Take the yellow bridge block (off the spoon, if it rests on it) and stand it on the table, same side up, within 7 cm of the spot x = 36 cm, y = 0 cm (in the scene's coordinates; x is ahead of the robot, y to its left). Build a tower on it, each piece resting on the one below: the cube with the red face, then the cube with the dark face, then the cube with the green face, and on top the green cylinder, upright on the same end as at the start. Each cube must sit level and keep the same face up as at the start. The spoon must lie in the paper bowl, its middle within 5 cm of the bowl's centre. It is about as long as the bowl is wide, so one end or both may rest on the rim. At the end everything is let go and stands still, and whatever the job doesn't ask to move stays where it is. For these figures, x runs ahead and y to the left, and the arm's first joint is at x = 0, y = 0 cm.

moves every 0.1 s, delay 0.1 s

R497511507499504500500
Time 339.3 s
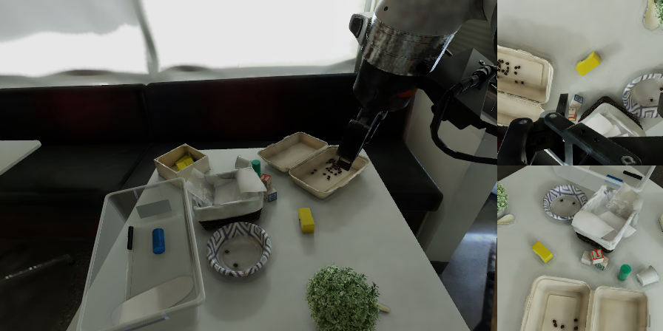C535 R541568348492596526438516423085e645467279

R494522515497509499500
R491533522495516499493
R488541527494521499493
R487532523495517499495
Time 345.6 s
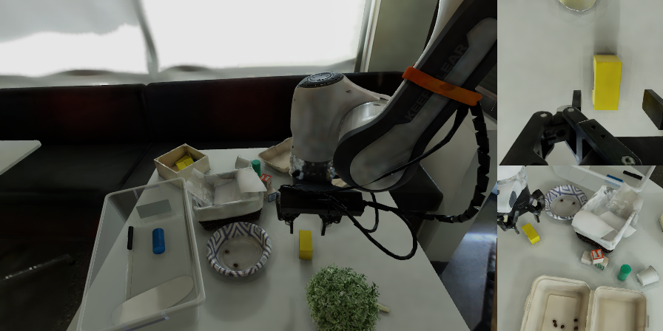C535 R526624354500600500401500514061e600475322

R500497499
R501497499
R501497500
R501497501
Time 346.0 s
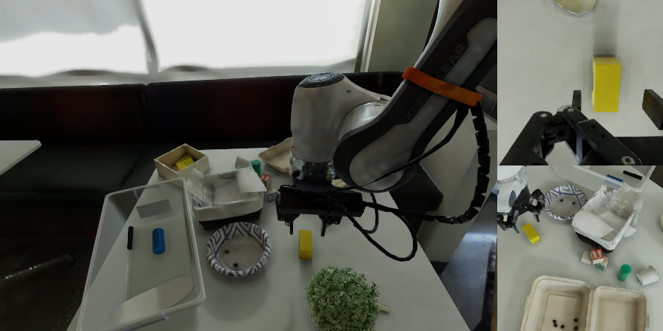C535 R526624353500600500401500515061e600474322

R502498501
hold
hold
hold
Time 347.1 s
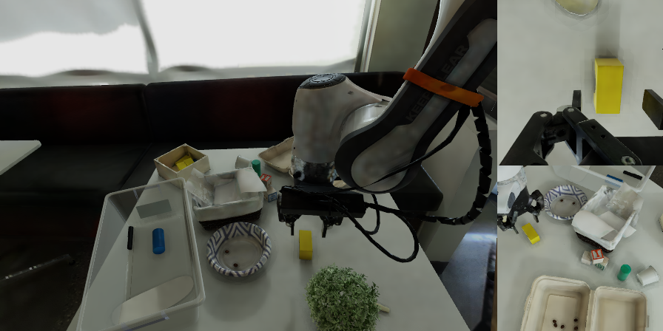C535 R527625353500600499401500515061e599475323

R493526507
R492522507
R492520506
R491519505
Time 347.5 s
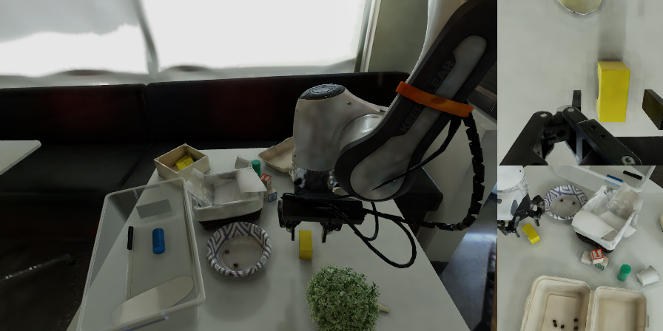C535 R527630353499600498401500514061e597477326

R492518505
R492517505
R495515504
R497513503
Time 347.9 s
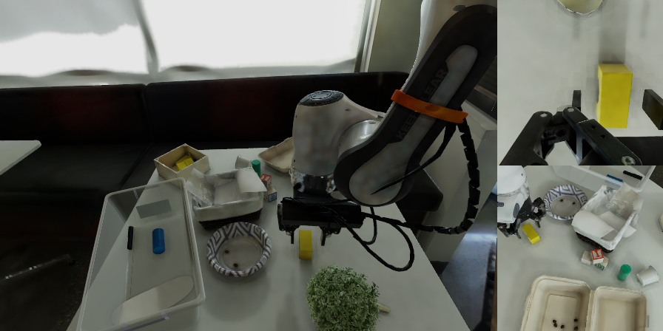C535 R527632353499600498401500514061e595478326

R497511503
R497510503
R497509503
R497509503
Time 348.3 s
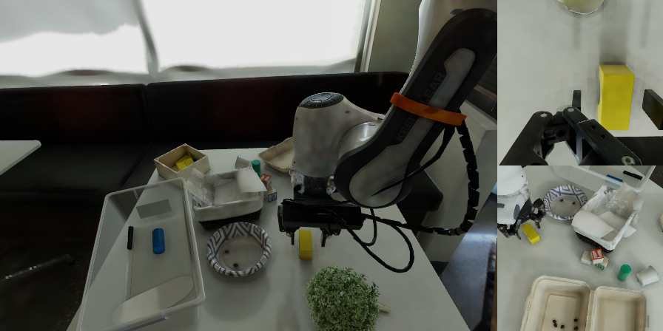C535 R527633353499600498401500514061e595479327

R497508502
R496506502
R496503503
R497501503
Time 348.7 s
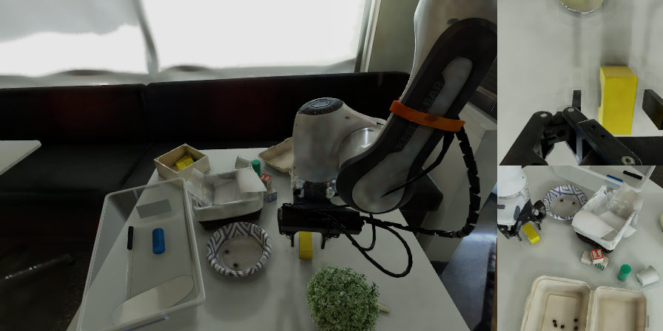C535 R526635353500600500401500514061e593480327

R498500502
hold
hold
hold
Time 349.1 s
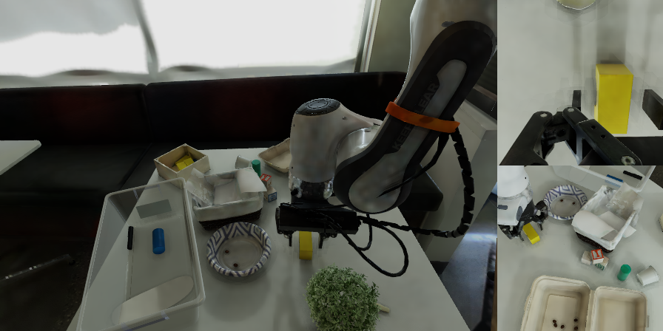C535 R526635354500600500401500515061e593481328

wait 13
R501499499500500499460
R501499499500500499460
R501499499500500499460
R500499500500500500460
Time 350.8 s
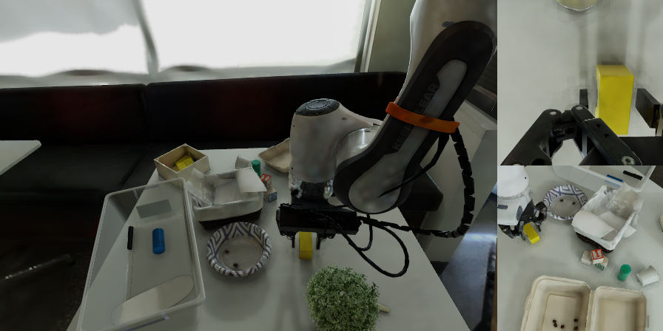C535 R526635353500600500401500514036e593481328

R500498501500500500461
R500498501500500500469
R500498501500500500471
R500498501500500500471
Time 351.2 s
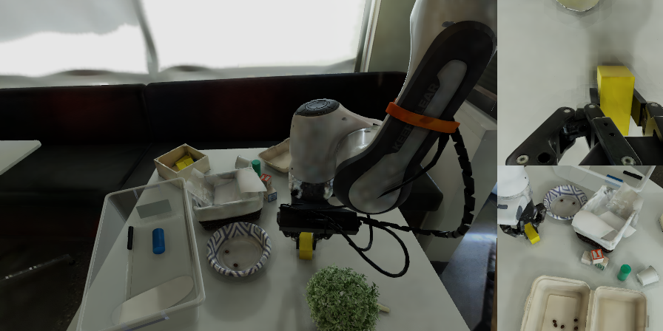C535 R526635353500600500401500514030e593480327

R500498501500500500471
hold
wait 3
R503487499
R505474497
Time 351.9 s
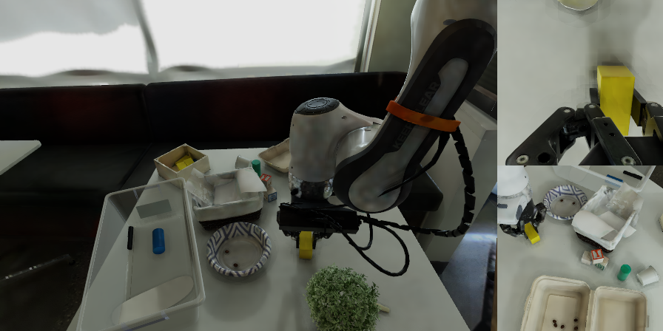C535 R526634354500600500401500514030e594479327

R518470502500504500490
R532471506500507501490
R537478507500508501490
R544489508499509501490
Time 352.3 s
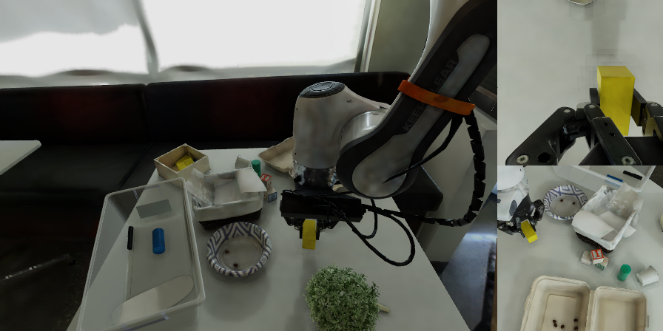C535 R531626356501600501402501520030e599475324

R546497509499510501490
R544502509499510501490
R539508510499509502490
R533511509500507503490
